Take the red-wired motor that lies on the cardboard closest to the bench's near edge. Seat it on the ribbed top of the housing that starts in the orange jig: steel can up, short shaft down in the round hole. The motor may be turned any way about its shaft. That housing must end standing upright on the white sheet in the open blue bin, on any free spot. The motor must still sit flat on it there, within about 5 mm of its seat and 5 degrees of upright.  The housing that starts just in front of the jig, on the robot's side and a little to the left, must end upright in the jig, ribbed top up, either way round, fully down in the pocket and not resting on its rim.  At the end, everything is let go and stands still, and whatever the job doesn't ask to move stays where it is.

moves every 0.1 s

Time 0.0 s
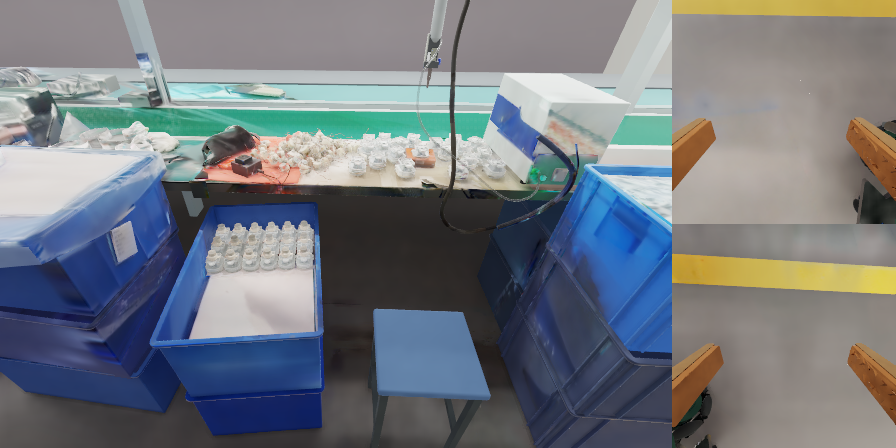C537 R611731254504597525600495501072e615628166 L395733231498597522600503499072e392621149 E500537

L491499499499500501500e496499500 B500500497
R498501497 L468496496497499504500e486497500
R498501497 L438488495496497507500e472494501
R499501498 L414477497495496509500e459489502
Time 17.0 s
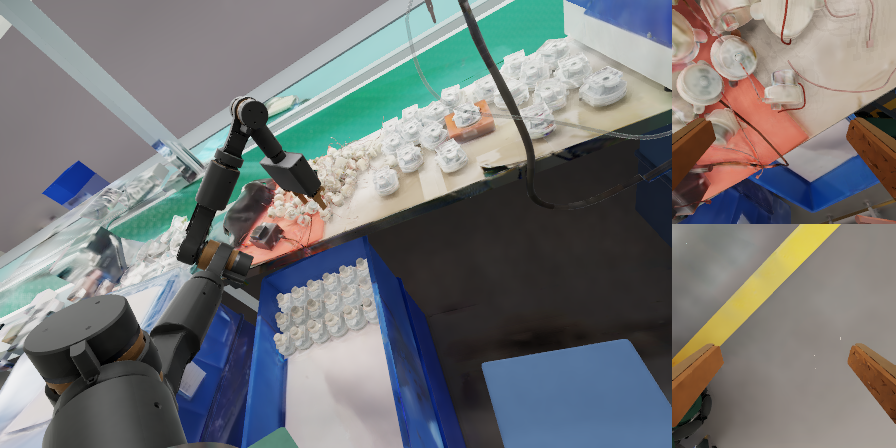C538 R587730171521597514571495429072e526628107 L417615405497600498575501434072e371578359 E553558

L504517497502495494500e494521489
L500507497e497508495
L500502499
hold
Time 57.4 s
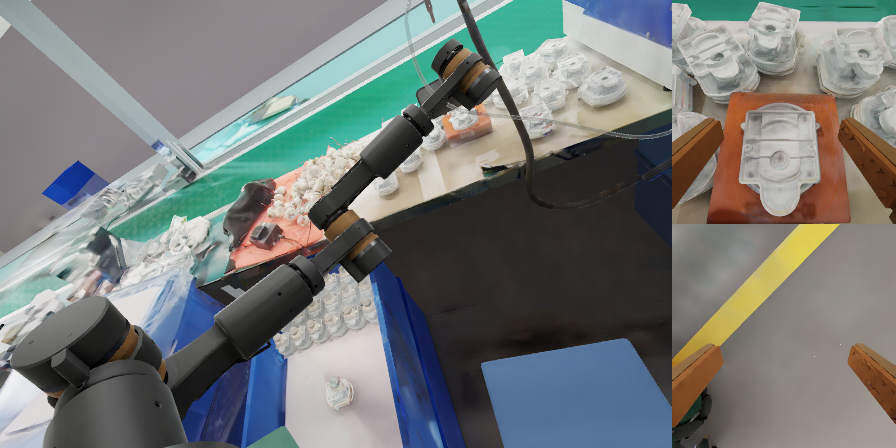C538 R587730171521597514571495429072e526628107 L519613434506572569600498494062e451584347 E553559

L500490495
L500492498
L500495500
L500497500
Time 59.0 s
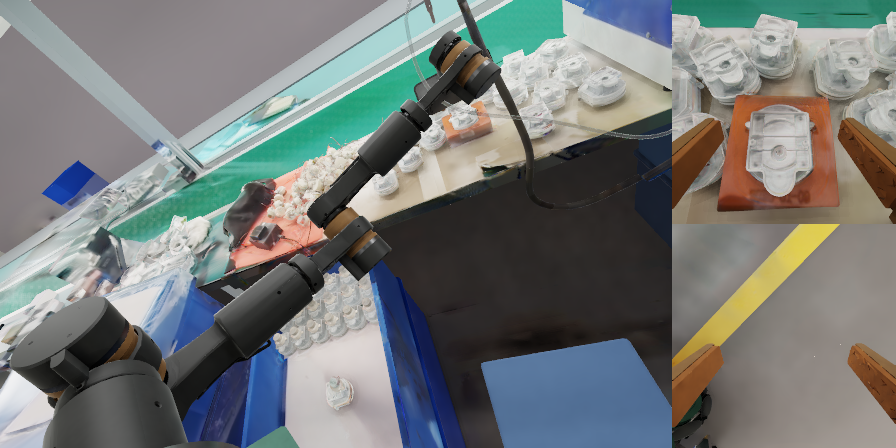C538 R587730171521597514571495429072e526628107 L519609433506572569600498494062e451583347 E553559

done
